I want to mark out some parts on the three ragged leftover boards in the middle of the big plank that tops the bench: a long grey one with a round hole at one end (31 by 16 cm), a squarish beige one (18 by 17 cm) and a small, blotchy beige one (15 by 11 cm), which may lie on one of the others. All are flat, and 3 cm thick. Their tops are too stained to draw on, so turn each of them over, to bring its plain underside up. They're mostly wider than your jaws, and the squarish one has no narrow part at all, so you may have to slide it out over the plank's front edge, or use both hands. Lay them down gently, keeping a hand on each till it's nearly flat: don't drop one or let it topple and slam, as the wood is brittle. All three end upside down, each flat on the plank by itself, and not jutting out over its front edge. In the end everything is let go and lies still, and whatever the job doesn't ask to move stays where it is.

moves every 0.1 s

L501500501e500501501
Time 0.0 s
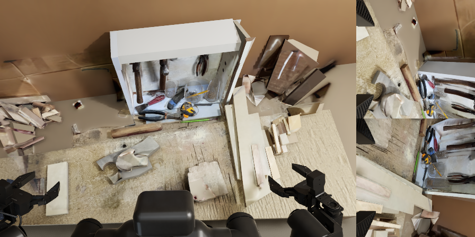C561 R598748329465559573590501543108e587761232 L376750324529557577594499465108e392755217

L504501504501501499500e500502502
L508501509502501498500e501505505
L513501514503502496500e501507508
L518502518504503495500e502510511
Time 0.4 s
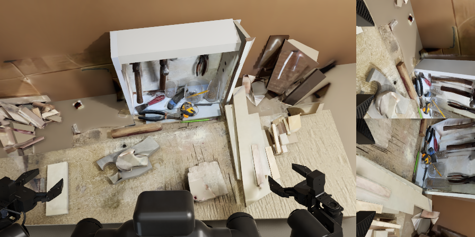C561 R598748329465559573590501543108e587761232 L380751329533553578593497463108e392757219

L522502523505504494500e503512514
L527500527506504493500e503513517
L532498530506505492500e504514520
L538496532506506491500e504515523
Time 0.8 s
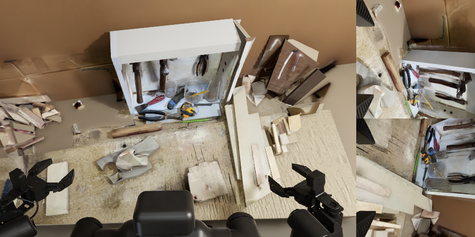C561 R598748329465559573590501543108e587761232 L391751340542543580590491458108e393762226

L543494534507506490500e506516526
L549490535508507490500e507516528
L555486535508508489500e508516531
L561482534508509489500e507515535
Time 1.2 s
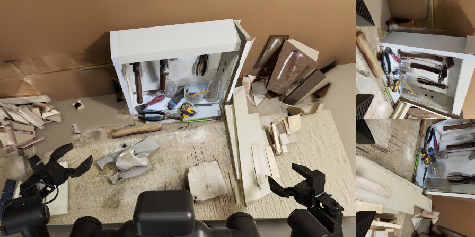C561 R598748329465559573590501543108e587761232 L410746355554528579584484448108e395768237

L566478532507510488500e508514537
L571473529507511488500e509512539
L575469525507511489500e510510541
L579466519506512489500e511508542
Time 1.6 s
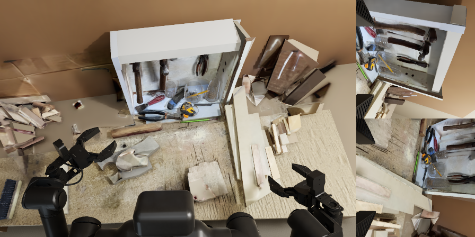C561 R598748329465559573590501543108e587761232 L438736367568511573573477435108e399773253

L583463512505513490500e512505544
L585462505505514491500e512503545
L588461496504514492500e513500545
L588464488503515494500e514497545
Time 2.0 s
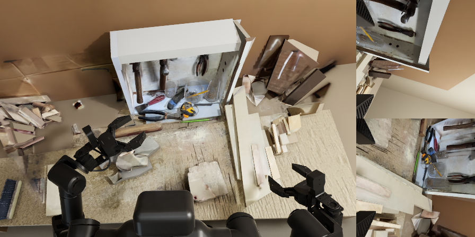C561 R598748329465559573590501543108e587761232 L472721369580498560557473422108e403773270

L588466479502516496500e514493546
L586470471501515498500e513490545
L584476463501515501500e514487544
L581484456501516503500e514485543
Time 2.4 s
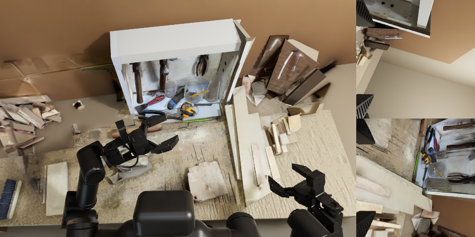C561 R598748329465559573590501543108e587761232 L505711359590497542540473412108e407769288

L576492451500515506500e514482541
L570503447499514509500e513480539
L563512444500513511500e512478537
L555522443501512513500e511476534
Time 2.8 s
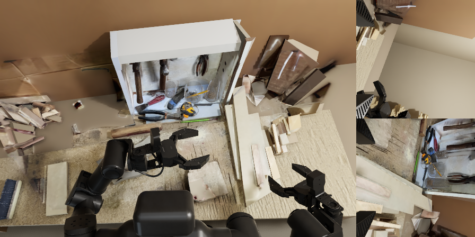C561 R598748329465559573590501543108e587761232 L533713339596509526527476407108e412761303

L547532444501511515500e511475532
L538541447501509517500e511474530
L528549451502507519500e511473528
L518555457503506521500e510472525
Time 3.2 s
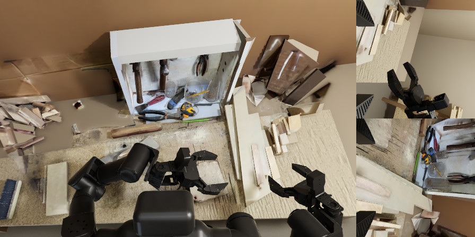C561 R598748329465559573590501543108e587761232 L547730319593533515522482404108e415751314

L508559464504505522500e509471523
L499562472506503522500e507471521
L491563479506502522500e506472518
L483563485507501522500e505473516
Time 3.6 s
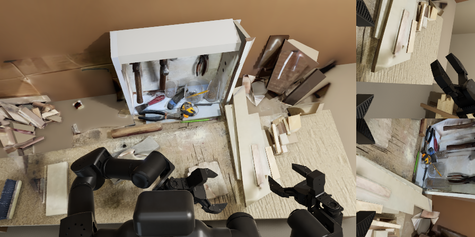C561 R598748329465559573590501543108e587761232 L546755309579559515523495403108e418740322

L476560494508499522500e504474514
L471557499508499521500e504475512
L467552505508498520500e503476510
L464546510508497519500e502477509
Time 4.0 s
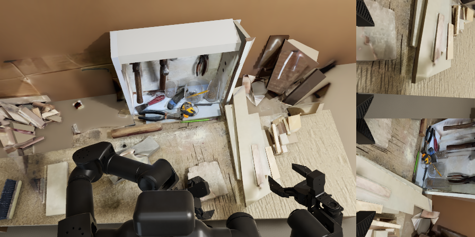C561 R598748329465559573590501543108e587761232 L534777309558577524524512404108e419731327

L464540512508497518500e502478508
L465534514508498516500e502481506
L466529515507498514500e501483505
L468523515507498513500e500485504
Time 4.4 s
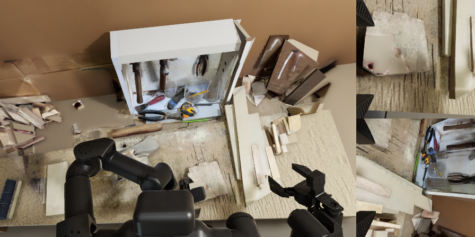C561 R598748329465559573590501543108e587761232 L520790314540585534524526406108e419724329

L472518514506497511500e501487503
L479513511505498508500e501490502
L485509508503499506500e500493502
L491505505502499504500e500495501
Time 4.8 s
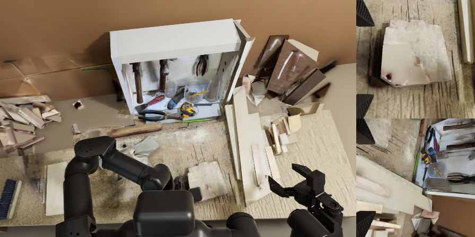C561 R598748329465559573590501543108e587761232 L512795317529587539523534409108e420720330

L496502503e500497501
hold
hold
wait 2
R500501501500499499500e501499500
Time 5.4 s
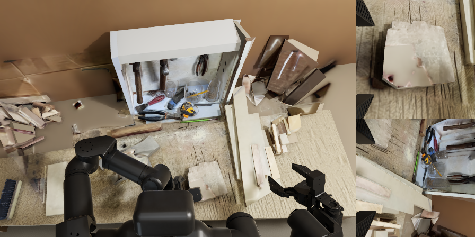C561 R598748329465559573590501543108e587760232 L511795318528587540523535409108e420720330

R502503503499498496500e504497498
R503507506497495492500e508493497
R503510509496492488500e512490495
R503514512496489485500e513487494
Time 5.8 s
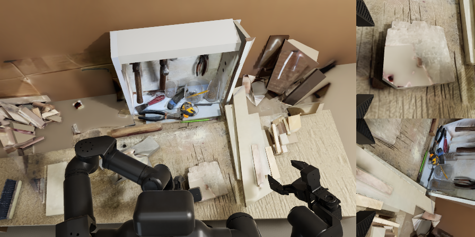C561 R599751332467565568586490550108e590758231 L511795318528587540523535409108e420720330

R502517514496487483500e515484493
R499521516496484482500e518481493
R494524517495481481500e520479494
R488528516495479481500e521477495
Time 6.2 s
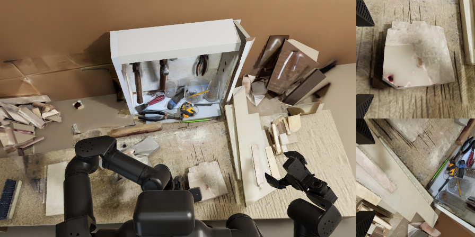C561 R598758339472576559566472569108e597750229 L511795318528587540523535409108e420720330

R482532515496477482500e520476496
R476536512497475484500e519476497
R471539507497474487500e519476499
R466541501496473489500e519476501
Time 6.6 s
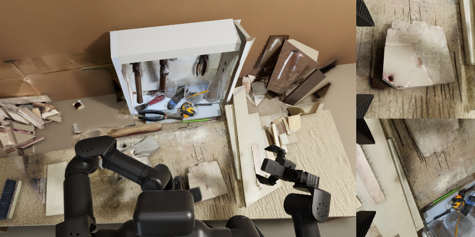C561 R587771344470583547531462587108e605741228 L511795318528587540523535409108e420720330

R463542494496474492500e518477503
R461541488497474494500e515478504
R462539482497476497500e513480504
R464535478497479499500e512483505
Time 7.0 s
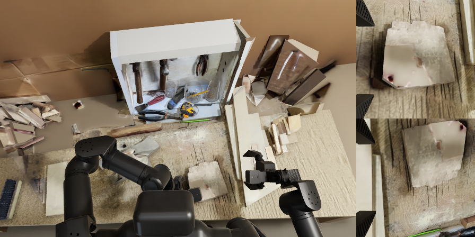C561 R572786339462586533496462593108e611733230 L511795318528587540523535409108e420720330

R469530476496482500500e510485505
R474525477497485501500e508488505
R481518482498488501500e505492504
R489511487498493500500e503495502
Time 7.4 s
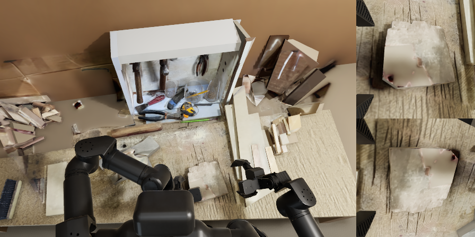C561 R563794331456587523479465591108e613729232 L511795318528587540523535409108e420720330

R496505494e501498501
R498502498
hold
hold
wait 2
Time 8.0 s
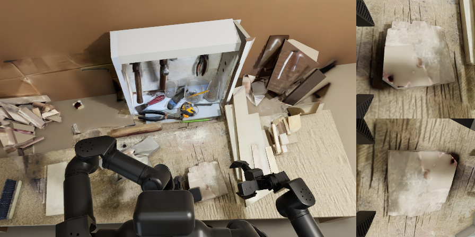C561 R562795330456587522477466591108e614729232 L511795318528587540523535409108e420720330

R497504499500500500460 L500504500500500500460
R495508498500499500460 L500508499500500500460
R495510496500499500460 L500511498499500500460
R496510496500499500460 L500511498499500500460
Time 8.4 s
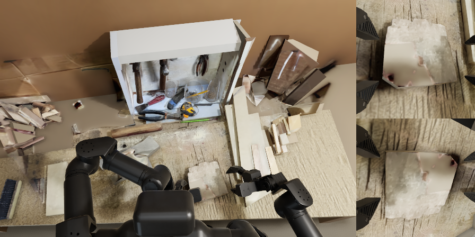C561 R560798330456587522476465591067e614729232 L511798318528587540523535409068e420721330

R498507497499500501460 L499507499500499500460
R500507499499500500460 L499507499500500500460
R500508500500500500460 L500508499499500500460e500499500
R500508500500500500464 L499509499499500500463e500499500
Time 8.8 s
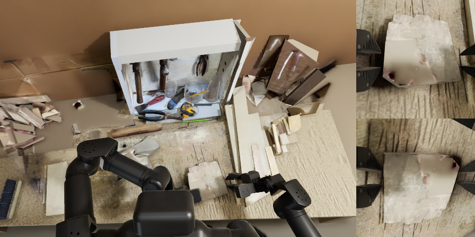C561 R560801329456587521476466591017e614729233 L511801317528587540523534409018e420723329

R501507500500500500477 L499507501500500500475
R501506501500500500491 L499507500500500500489
R500506501 L500507499
R500505501 L500507498
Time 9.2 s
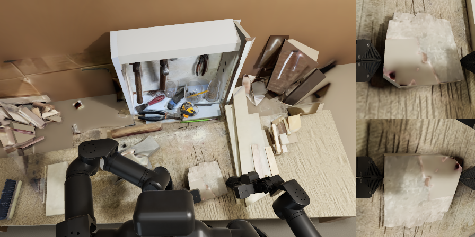C561 R560803329456587521476466591000e614729233 L511803318528587540523535409000e420723329

R501503501 L500504499
R501503501 L500503499
R501503501 L500504499
R500503501 L500505499
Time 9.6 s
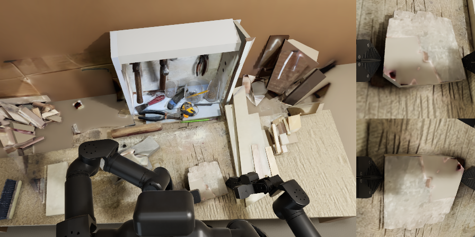C561 R560805329456587521476466591000e614729233 L511804318528587540523534409000e420724329

R499503501 L501504499
R499502501 L502503500
R499502500 L502502500
L502502499
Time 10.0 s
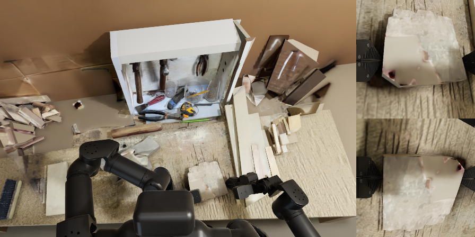C561 R559805329456587521476466591000e614729234 L512805318528587540524534409000e421725329

R499500501 L502501499
R498500501 L502501499
R497499501 L502501500
R497499500 L503501500
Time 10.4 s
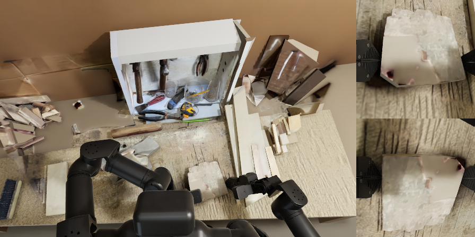C561 R559806329456587521476466591000e614729234 L512805318528587540523534409000e421725329

R497499500 L503501500
R496499499 L503501500
R494499499 L504501500
R493499498 L504501500
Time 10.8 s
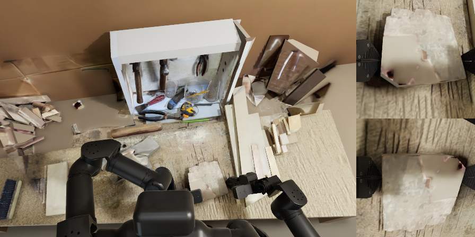C561 R559806329457588522477466591000e614729234 L513805318528587540523535409000e422725329

R492499498 L505501500
R491499497 L505501500
R491499496 L504501500
R491498496 L504501500
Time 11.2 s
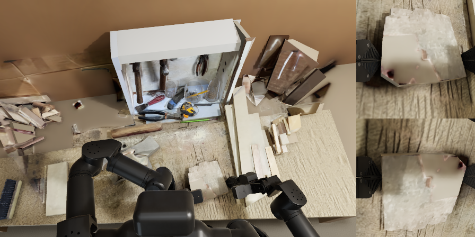C561 R560806330458588522477466591000e614729234 L513805318528587540523535409000e422725329

R491498496 L504501500
R491499496 L503501500
R491499496 L503501500
R491498496 L504501500
R491498496 L504501500
R491499496 L503501500
R491499496 L503501500
R491498496 L504501500
R491498496 L504501500
R491499496 L503501500
R491499496 L503501500
R490496496 L504498500
R490493496 L504496500
R490488495493499501500 L503490500493500498500
R491484495487499500500 L504484500487500496500
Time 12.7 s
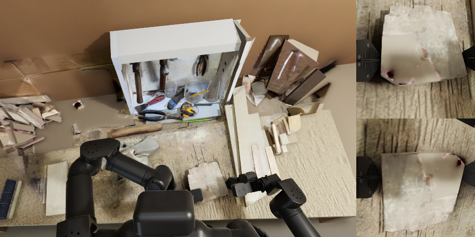C561 R559804328459590515477474594000e615729236 L513804316528590532522527406000e421723329

R492483500490498499500 L504483507490499495500
R492483500493499500500 L505483507494500496500
R492483497493500500500 L504482505495500497500
R492482497494499500500 L505481505495500497500
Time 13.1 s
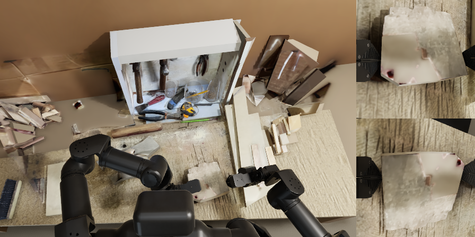C561 R559799328462592505478486596000e618726243 L513799316531593521522515404000e416719329

R492482497496499501500 L504481506497500497500
R492482497497500501500 L504480506498500497500
R492482496 L504480505499500497500
R492482495499499502500 L504480504500501498500
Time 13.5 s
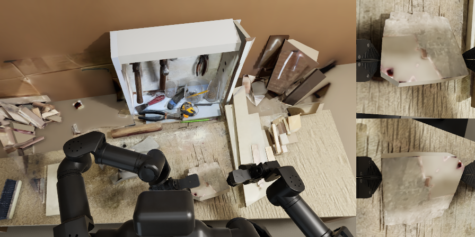C561 R559793327463593502479489597000e619726245 L512794317533593517521510403000e414715329

R492483494499500502500 L505480503
R493483494 L505480503501501498500
R492482494500501502500 L505481502501502498500
R492483493 L504480502501502498500
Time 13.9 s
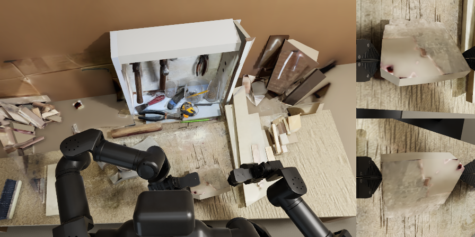C561 R559787326463593503481490598000e618726243 L512788316533593516519510402000e413711330

R492484492500501502500 L504480503501502498500
R492484491 L504480503501502498500
R491484491499501502500 L504481503501502498500
R492484491 L504481503501501497500e497494500
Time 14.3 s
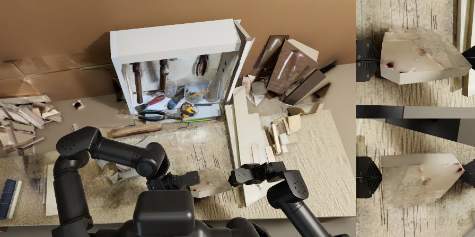C561 R558781324463593504485490598000e617727240 L511782316533593514515509402000e413707330

R491484491500501502500 L504481502501502497500
R491484491500502502500e499495492 L504481502501502498500
R491484490500502502500e500493492 L504481502501502498500
R492486488499501501500 L504481503502503498500
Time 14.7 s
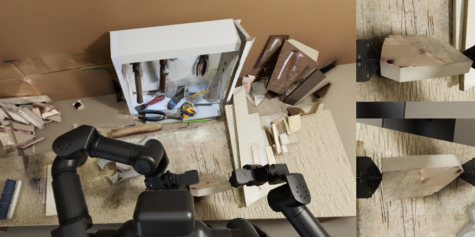C561 R558775322463593506490489599000e617726238 L510777315534593513511509401000e412704330

R491487487499502501500 L504482502501503498500
R491488487499502502500 L504482501500503497500
R491488485492502502500 L503484501493504497500
R491489484484503501500e517477530 L503484502486504497500
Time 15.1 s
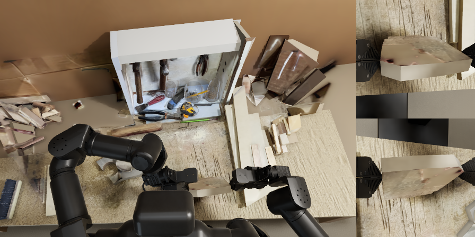C561 R557771317463593501496498600000e617725238 L509772313535594503504501400000e411702329

R492491491489501500500e515476526 L505488506490501497500
R494496493492500500500 L508491506494500497500
R494499490491501502500 L507493502493501497500
R494498490491501502500 L507493502492501497500
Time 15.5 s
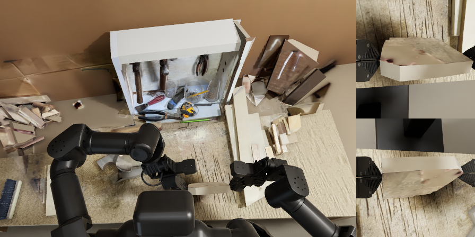C561 R556770315463593491500510600000e621719247 L508771314535593490501489401000e410705329

R494498491491500501500e506487516 L507493502492500497500e499496500
R494498493493500501500e505488514 L508494502494500498500e499490500
R495499493493500501500 L508494504495500498500
R495499492493500502500 L509494502494500497500
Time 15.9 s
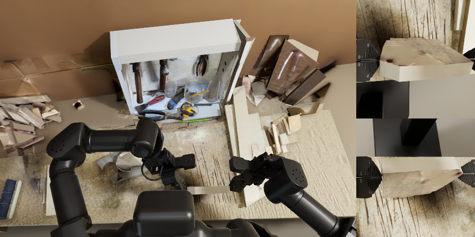C561 R555769314463591483502519598000e623715253 L507771313534592480499480402000e410704329

R494499492493500502500 L508494501494500497500
R495499493493500501500 L508494501495501497500e500491500
R495499494494500501500 L509494501496501497500e500487500
R495498494495500502500 L509494503496500497500
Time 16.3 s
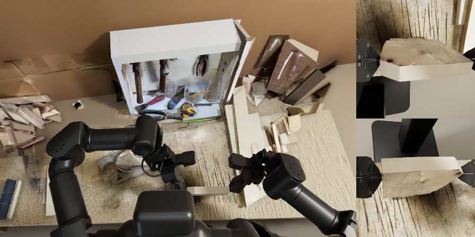C561 R555770312463590477505526596000e623713257 L507771313534590473497472404000e410703329

R495498493494500502500 L509494502496500497500
R495498494496499502500e502491506 L509494502497500497500
R495498494495499501500 L509494500497500497500e502491500
R496499493494499501500 L509494500495500497500e502490500
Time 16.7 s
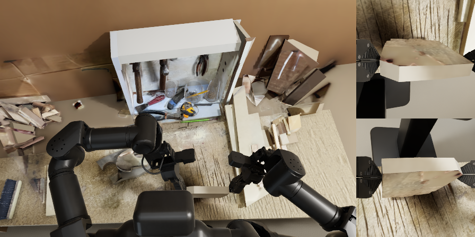C561 R555769312462588473506532595000e624710259 L507771313533588467496466406000e410702329

R496499494493500502500 L509494502495500498500
R496499493493500502500 L509494502495500498500
R495499493493500502500 L509494500495501497500
R495498493493500502500 L509495500494501497500
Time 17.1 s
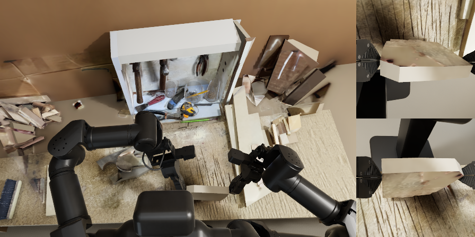C561 R554770310461586466507540592000e624708263 L506771313532586460496459409000e411701329

R495498494494500502500 L509495499494501497500e504494501
R495497495496499502500 L509495499497500497500e503492500
R496497496 L509494502
R496497497 L510493500500500497500
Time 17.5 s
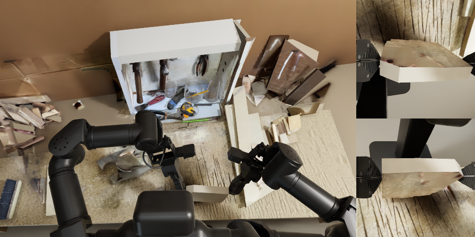C561 R554770310461584463508543590000e624707265 L506771313532584457496456410000e411700329

R496498497 L510493500500500497500
R496498497 L509494499500500497500
R496498497 L509494499500500497500
R496497497 L509494499500500497500
